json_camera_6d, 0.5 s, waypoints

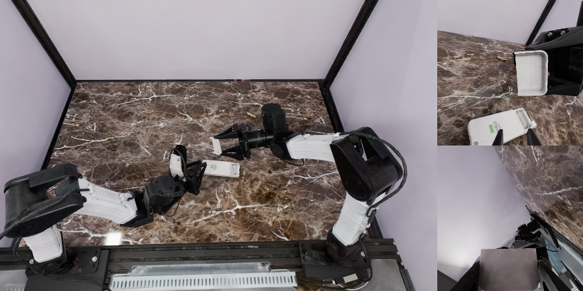R 4 -2 804, -98 17 11, 20 87 45, 54. L -55 62 798, 59 -56 59, 78 20 -59, 23. Camera 838, 2 -52 -85
{"right": {"position": [0.004, -0.002, 0.804], "rotation": [0.020, -0.458, 0.889, 0.196, 0.873, 0.446], "gripper": 0.054}, "left": {"position": [-0.055, 0.062, 0.798], "rotation": [-0.206, -0.806, -0.555, 0.783, 0.205, -0.588], "gripper": 0.023}}

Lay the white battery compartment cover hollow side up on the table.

{"right": {"position": [0.004, -0.002, 0.804], "rotation": [0.020, -0.458, 0.889, 0.196, 0.873, 0.446], "gripper": 0.040}, "left": {"position": [-0.037, 0.042, 0.763], "rotation": [-0.304, -0.781, -0.546, 0.694, 0.211, -0.688], "gripper": 0.022}}
